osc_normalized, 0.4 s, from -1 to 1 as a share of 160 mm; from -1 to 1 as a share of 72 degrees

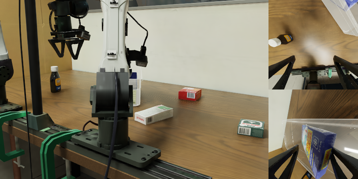R 432 67 93, 56 22 -80, -61 -54 -58, 74. L 264 213 171, 9 -1 -100, -14 -99 0, 95. Camera -391 -601 271, 78 59 -22, 60 -80 0

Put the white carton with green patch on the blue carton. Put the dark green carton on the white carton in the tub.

[-0.104, -0.172, 0.021, -0.083, -0.040, -0.059, -1.00, 0.000, 0.000, 0.000, 0.000, 0.000, 0.000, -0.99]
